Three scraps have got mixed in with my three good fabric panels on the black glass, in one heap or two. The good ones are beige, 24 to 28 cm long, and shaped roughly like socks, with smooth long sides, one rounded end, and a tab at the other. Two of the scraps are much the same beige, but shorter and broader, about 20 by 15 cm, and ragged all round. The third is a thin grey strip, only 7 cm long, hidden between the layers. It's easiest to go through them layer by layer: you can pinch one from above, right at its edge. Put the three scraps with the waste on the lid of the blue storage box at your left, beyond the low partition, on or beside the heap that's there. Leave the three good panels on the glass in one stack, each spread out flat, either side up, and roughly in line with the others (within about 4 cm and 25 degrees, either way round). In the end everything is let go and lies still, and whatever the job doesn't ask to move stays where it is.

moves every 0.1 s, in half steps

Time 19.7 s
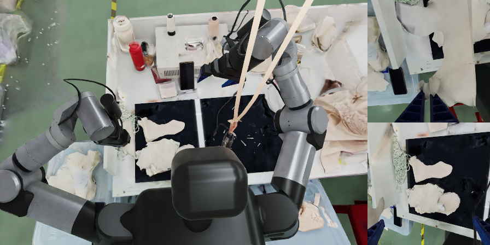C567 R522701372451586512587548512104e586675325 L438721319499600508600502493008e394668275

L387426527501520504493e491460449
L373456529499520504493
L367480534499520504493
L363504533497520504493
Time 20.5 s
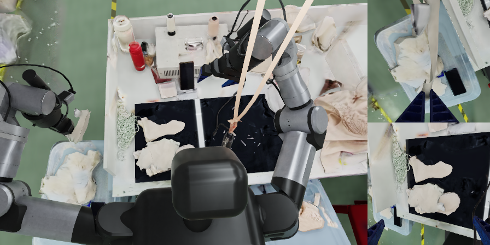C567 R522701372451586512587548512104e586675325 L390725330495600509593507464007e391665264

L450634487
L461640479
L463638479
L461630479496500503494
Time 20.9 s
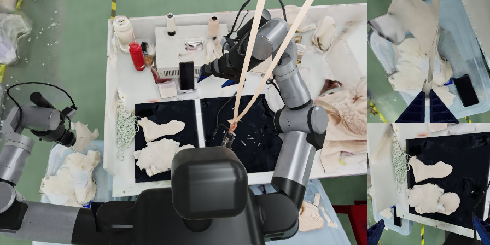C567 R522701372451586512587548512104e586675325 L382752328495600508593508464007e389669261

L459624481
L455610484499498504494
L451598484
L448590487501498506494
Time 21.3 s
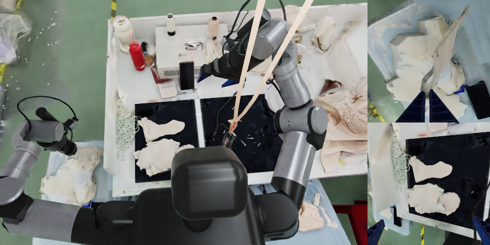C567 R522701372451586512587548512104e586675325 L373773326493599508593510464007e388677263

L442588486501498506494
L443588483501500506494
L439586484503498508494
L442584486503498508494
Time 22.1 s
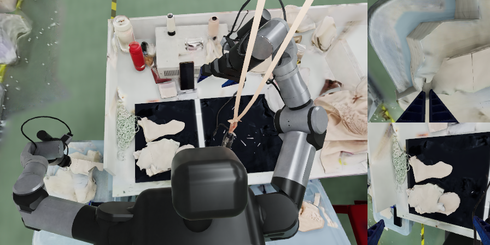C567 R522701372451586512587548512104e586675325 L352805323480597515591524465006e391698267

L464554491513498518495
L473540494510500515495
L487532492505502509495
L489514495
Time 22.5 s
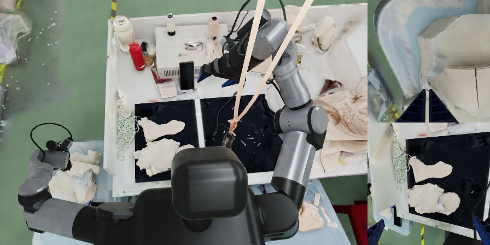C567 R522701372451586512587548512104e586675325 L347812323472594521588534468006e391702266

L497506494
L497502496
L497502496
L499502496
L499502496
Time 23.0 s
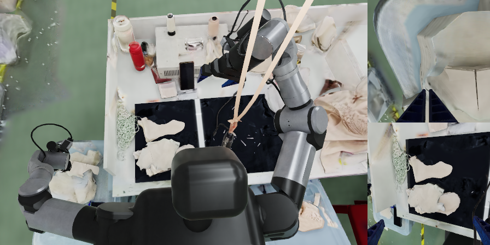C567 R522701372451586512587548512104e586675325 L347812322471593521588535468006e391703266

hold
hold
hold
hold
hold
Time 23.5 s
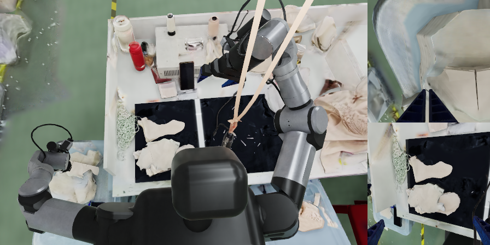C567 R522701372451586512587548512104e586675325 L347812322471593521588535467006e391703266

hold
hold
hold
L500500500500500500535
L500500500500500500535
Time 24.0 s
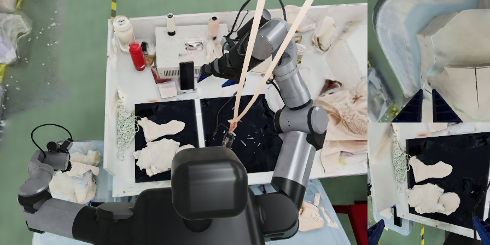C567 R522701372451586512587548512104e586675325 L347812322471593521588535467023e391703266

L500500500500500500527
L500500500500500500507
hold
hold
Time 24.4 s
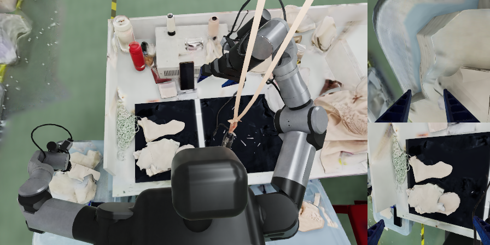C567 R522701372451586512587548512104e586675325 L347812322471593521588535467040e391702265

hold
L504478501500498500500
L509456505500496498500
L517416510500494498500
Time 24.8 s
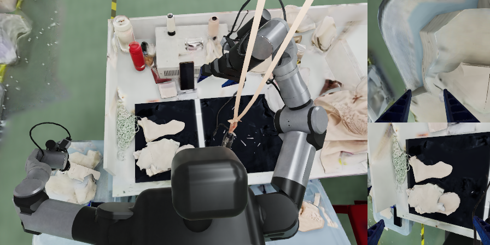C567 R522701372451586512587548512104e586675325 L348806321471594520589534469040e390697264

L526386517501490496500
L529370520503492496500
L535372520503492496500
L547376516503488496500
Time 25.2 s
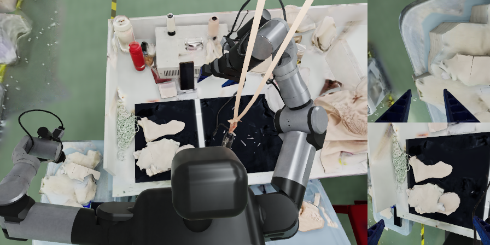C567 R522701372451586512587548512104e586675325 L353781324472594518592532477040e388679260

L561380516503486494500
L584398511503484492500
L602412508503480492500
L622440504503478490500
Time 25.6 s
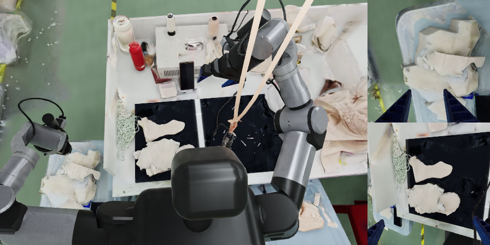C567 R522701372451586512587548512104e586675325 L370762324474595515596527492040e389669257

L628456503505478491500
L633476498503478490500
L635486498503480490500
L637492496505480491500
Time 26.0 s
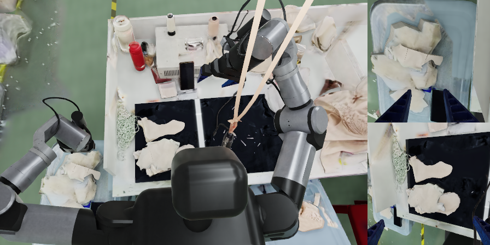C567 R522701372451586512587548512104e586675325 L397757323478597513597520512040e389670260

L635490496505480491500
L634498494503478490500e503566552
L634504494505474489500e511576563
L629526487504470487487
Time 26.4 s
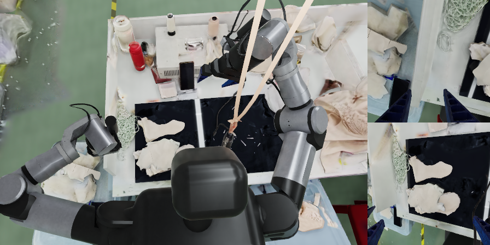C567 R522701372451586512587548512104e586675325 L424758321482598512594513532037e390682270

L623540485504468485487
L606566480504464485493
L590582478504462485500
L568590477500470488500
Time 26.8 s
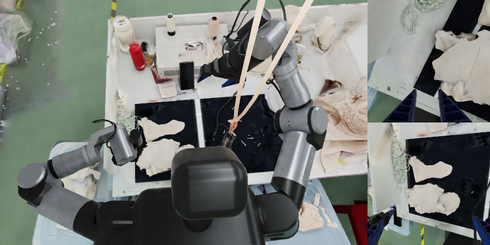C567 R522701372451586512587548512104e586675325 L444772318489599512583502556028e395697279

L550590483501476490500
L523584493499486494500
L504578497498494498500
L496558503
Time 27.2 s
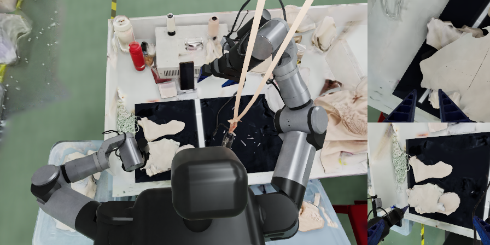C567 R522701372451586512587548512104e586675325 L449788317492599512577499563028e398707279

L498542500
L498520502
L498506500
hold
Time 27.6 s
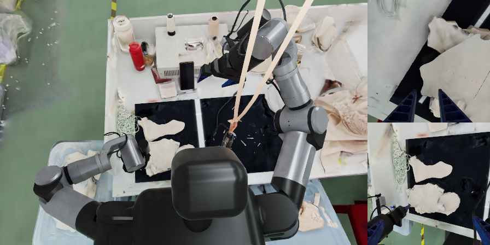C567 R522701372451586512587548512104e586675325 L448792317492599511577499564028e399709278

hold
L498504500
L496508501
L494510501
L494510501
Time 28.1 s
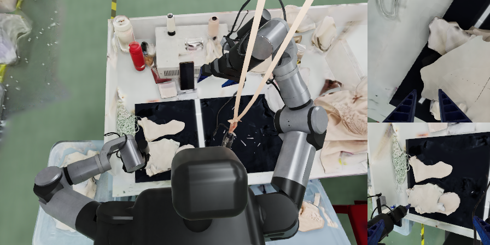C567 R522701372451586512587548512104e586675325 L448793318492599511577499564028e399710278

L496512503
L498512500
L500510500
L500510500
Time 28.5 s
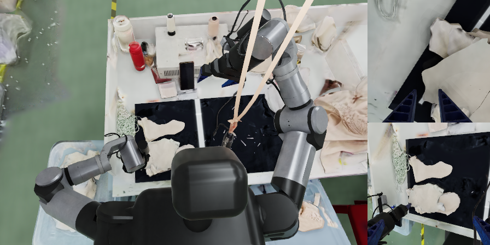C567 R522701372451586512587548512104e586675325 L447795318492599511577499564028e399710278

L500510502
L498512502
L498512502
L500510500
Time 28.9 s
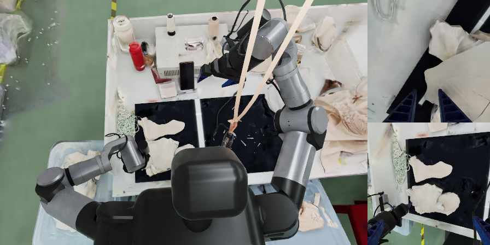C567 R522701372451586512587548512104e586675325 L447797318492599511577499564028e399711278

L500510500
L500500500
L500500500
hold
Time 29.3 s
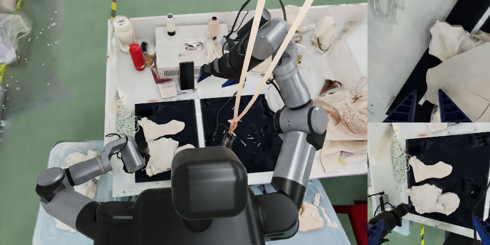C567 R522701372451586512587548512104e586675325 L447798318492599511577499564028e399712278

hold
L500496500
L500492500
L500492500500500500473
L500494502500500500473
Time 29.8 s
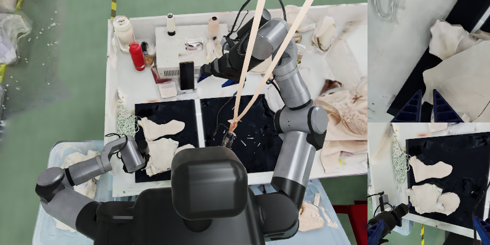C567 R522701372451586512587548512104e586675325 L447797318492599511577499564012e399711278

L500496502500500500486
L500498502500500500492
L500498502500500500492
L500498502500500500492
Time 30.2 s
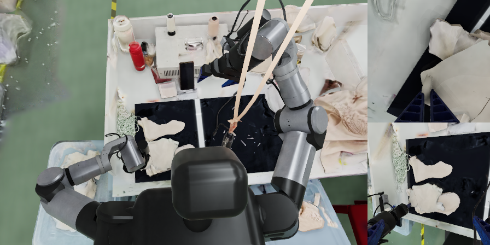C567 R522701372451586512587548512104e586675325 L447797318492599511577499564009e399711278

L500488502
L500480500
L500476500
L500476500
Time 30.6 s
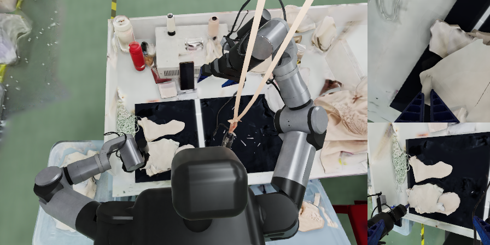C567 R522701372451586512587548512104e586675325 L447793318492599511577500564009e399710278

L500484502
L500494502
hold
hold
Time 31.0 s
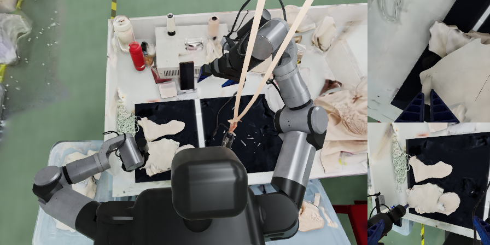C567 R522701372451586512587548512104e586675325 L447792318492599511577499564009e398708279

L508476503
L515454508499500496492
L527412523501502492492
L534382528501500492492
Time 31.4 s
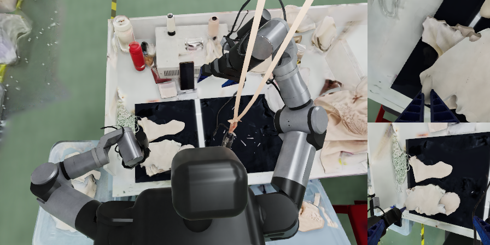C567 R522701372451586512587548512104e586675325 L451779320495599509577498564009e398704281

L533364536503502492492
L526364531501504494492
L501362526501508496492
L483360521502512498492e490408503
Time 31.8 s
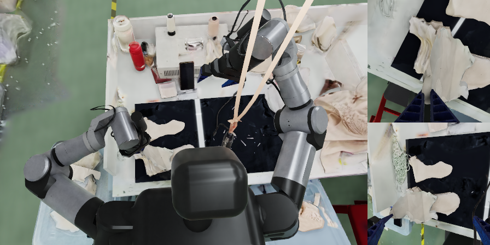C567 R522701372451586512587548512104e586675325 L454752324500600508580495560009e399691287

L457366512502514502492e481400480
L442372506503518504492
L434376501503518504492
L430374501503518504492
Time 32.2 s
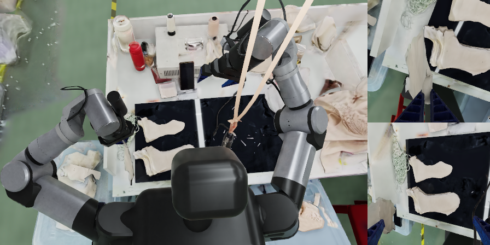C567 R522701372451586512587548512104e586675325 L442726324499600508588497547009e396674281

L413390502503520504492e487430447
L400406503501522504492e489420433
L379440504499522504492
L370468505499522504492
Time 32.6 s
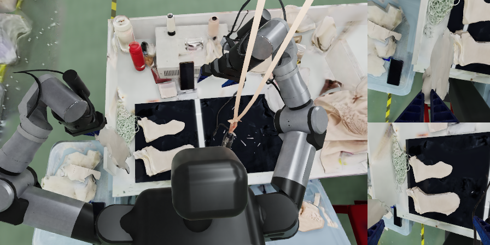C567 R522701372451586512587548512104e586675325 L420709324497600509596500529009e393662270

L361496504497520504492
L359510505497520504492
L385558499498516502492
L413596496498510502492
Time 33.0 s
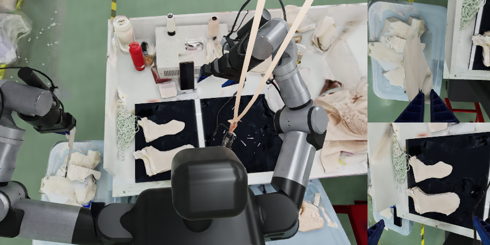C567 R522701372451586512587548512104e586675325 L395715325496599509599503514009e391661261

L448628485496504503492
L472640484
L481644480
L481644480
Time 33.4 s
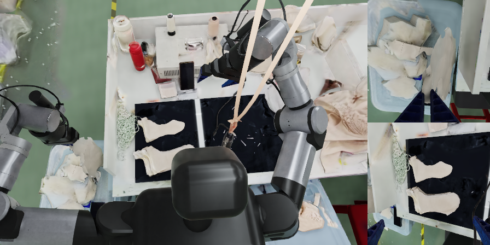C567 R522701372451586512587548512104e586675325 L389743324495599509599504513009e390663257

L477630481
L473618481496500501492
L464604487
L458598487
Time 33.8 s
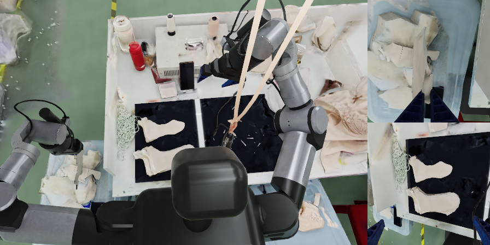C567 R522701372451586512587548512104e586675325 L383766321495600508599504513009e389669259

L450592489
L446590487496498503493
L444588487
L444588489
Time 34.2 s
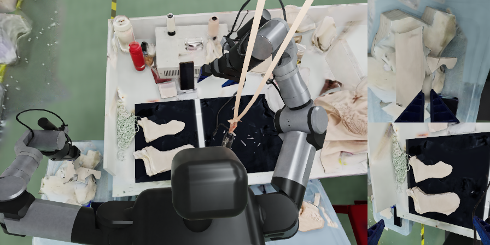C567 R522701372451586512587548512104e586675325 L374784320494600507599505512009e388679264

L444586487
L446586487
L450578489501498504493e506568511
L452570488501498508493e507562507
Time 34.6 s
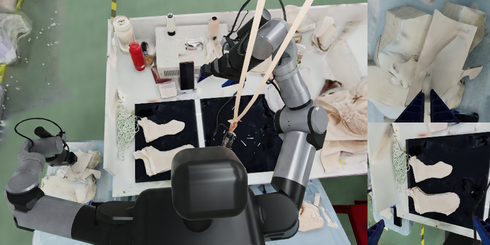C567 R522701372451586512587548512104e586675325 L364800318493599507599506512009e389691267

L457558494505498509493
L461552495508498511493
L471538492505498509493
L481528491503498508493
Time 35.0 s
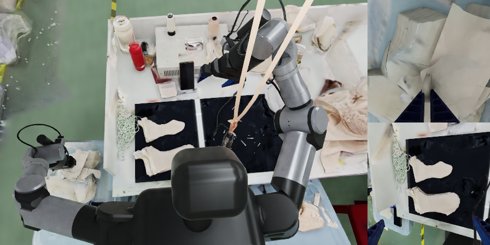C567 R522701372451586512587548512104e586675325 L357809318486598512598512514009e391697267

L487514496
L495508495
L497502496
L497502496
L498502498
L498502498
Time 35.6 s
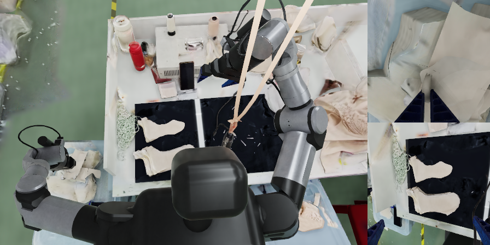C567 R522701372451586512587548512104e586675325 L356810318485598512598513515009e391698267

hold
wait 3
L500500498500502500533
L500500498500502500533
L500500500500500500525
